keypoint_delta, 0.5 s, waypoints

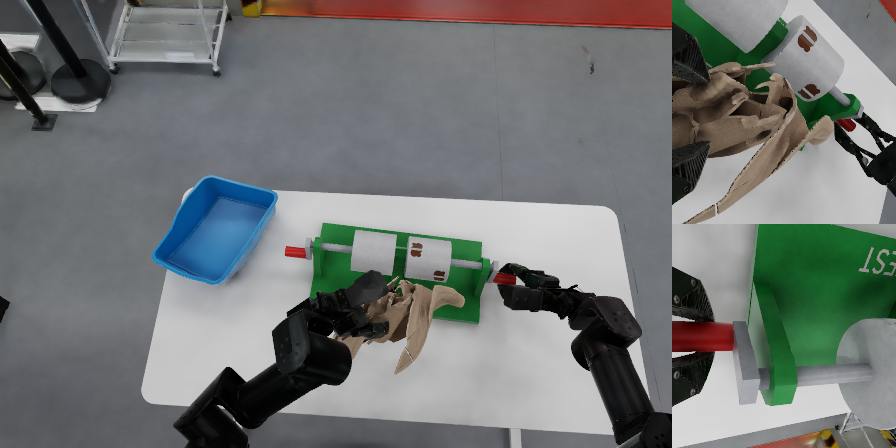R 385 1306 500, -36 76 54, 12 -54 83, 27. L 72 1172 374, 55 79 27, 40 4 -92, 52. Camera 1354, -2 89 45, 100 2 0

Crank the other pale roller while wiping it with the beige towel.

R500500500503486523497514478 L531439565498481566519484493
